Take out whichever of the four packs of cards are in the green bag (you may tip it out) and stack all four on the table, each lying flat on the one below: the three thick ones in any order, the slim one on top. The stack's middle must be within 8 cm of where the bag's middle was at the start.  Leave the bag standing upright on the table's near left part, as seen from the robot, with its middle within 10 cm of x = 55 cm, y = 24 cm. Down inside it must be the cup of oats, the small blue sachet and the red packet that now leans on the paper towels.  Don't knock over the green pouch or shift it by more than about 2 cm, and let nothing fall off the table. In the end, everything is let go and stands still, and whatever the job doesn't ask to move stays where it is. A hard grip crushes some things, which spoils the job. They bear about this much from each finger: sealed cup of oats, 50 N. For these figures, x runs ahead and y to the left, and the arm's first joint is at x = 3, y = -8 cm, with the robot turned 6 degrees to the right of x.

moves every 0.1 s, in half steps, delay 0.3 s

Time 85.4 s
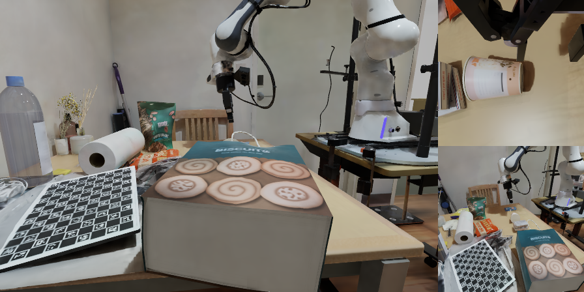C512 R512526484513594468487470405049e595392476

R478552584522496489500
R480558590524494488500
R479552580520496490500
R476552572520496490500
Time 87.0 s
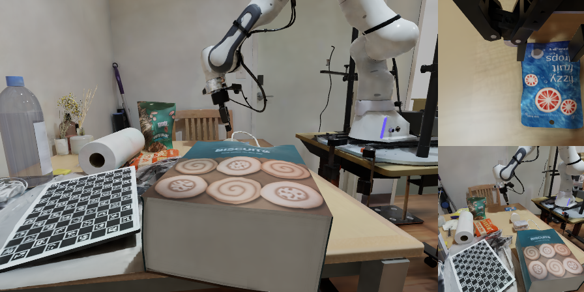C512 R512540513525596492488495401049e582404477

R479522521508498500500
R479520519508498500500
R481520519506498500500
R482520516
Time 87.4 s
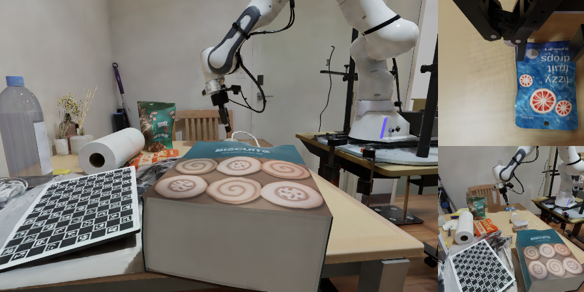C512 R512541515526596494489497401049e581405477

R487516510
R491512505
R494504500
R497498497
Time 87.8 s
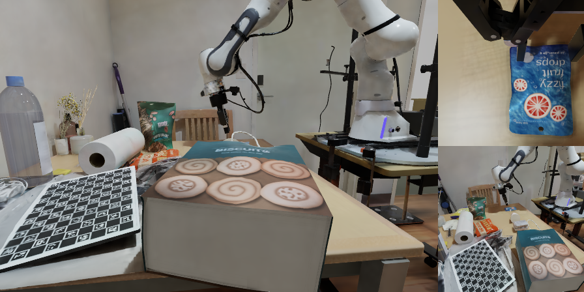C512 R510542517526596497489499401049e580407477

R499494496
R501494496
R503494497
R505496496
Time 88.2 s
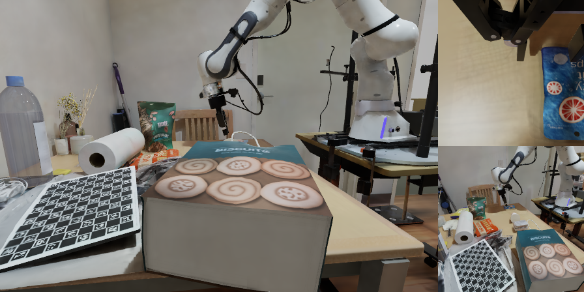C512 R509544517526596497490500401049e578408478

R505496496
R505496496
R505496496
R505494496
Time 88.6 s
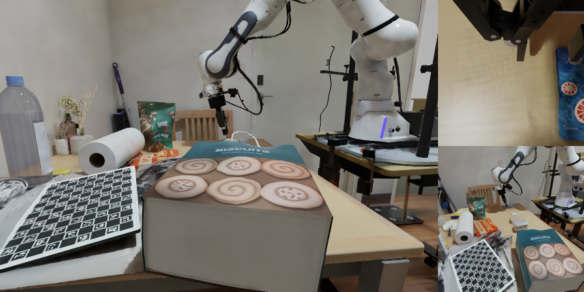C512 R509544517526597497490500401049e579408478

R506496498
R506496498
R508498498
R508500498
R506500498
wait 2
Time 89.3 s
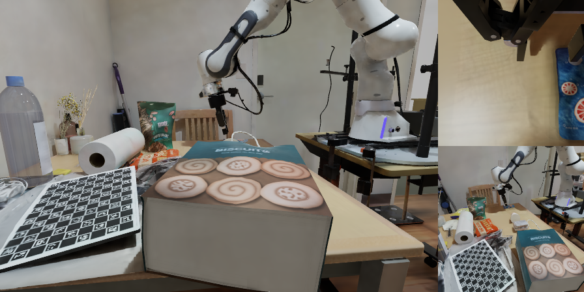C512 R509543517526597497489500401049e579408478

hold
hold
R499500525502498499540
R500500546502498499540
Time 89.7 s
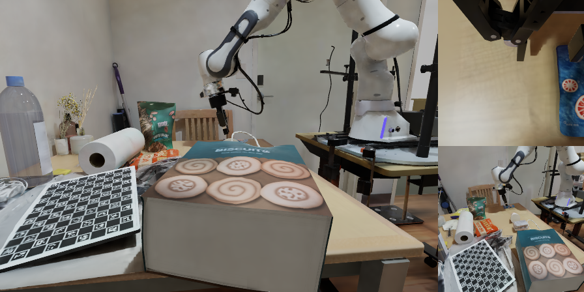C512 R510543517526597497489499401049e579407478

R499500559500496500537
R495500552500496500528
R491502547500494500519
R487504540500494500511
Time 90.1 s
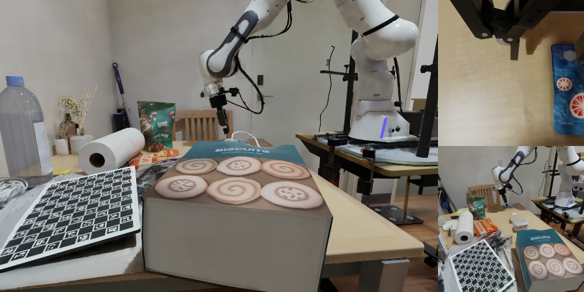C512 R510543519526596497489500401061e579407479

R488506535500492500500
R488506535499492498500
R487508533499492498500
R487510533499494498500
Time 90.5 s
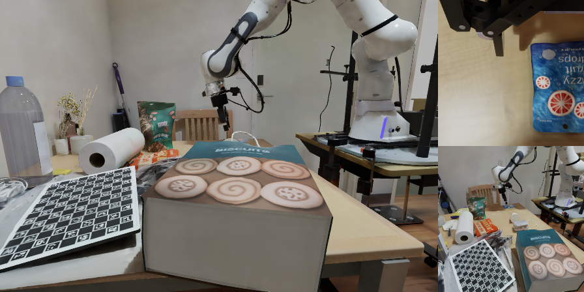C512 R511542526526597497488500401088e580407482

R487512533499494498500
R487512533499492498500
R488512529499492496500
R488512523499492496500
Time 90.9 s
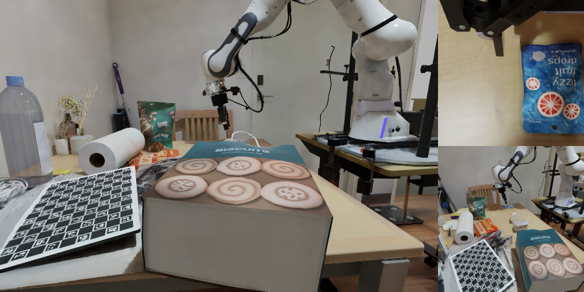C512 R511542528525597498489500401088e580407483

R488512516499494496500
R488512514499494496500
R489512512499494496500
R489512512499494496500
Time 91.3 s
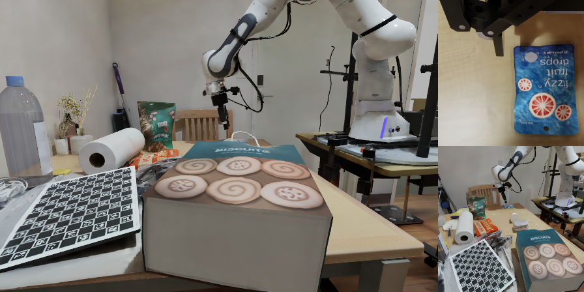C512 R511542531525597498489500401088e579408484

R491510511499494496500
R492506509
R494502506
R496498501
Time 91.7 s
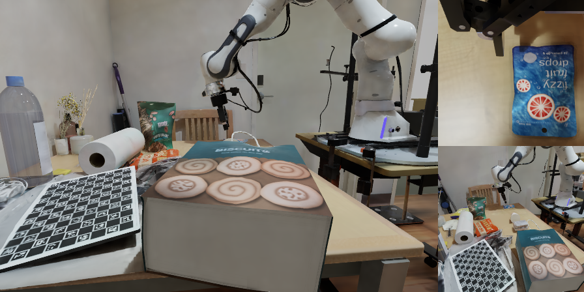C512 R511542532526597498490500400088e579409484

R497496497
R498496494
R500498494
R503498495
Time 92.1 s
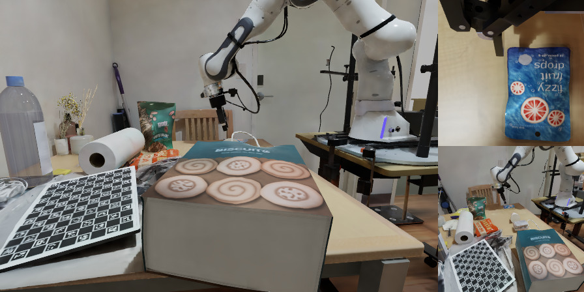C512 R510544533527596499493501400088e577411485

R503498495
R503498497
R503498497
R503498497
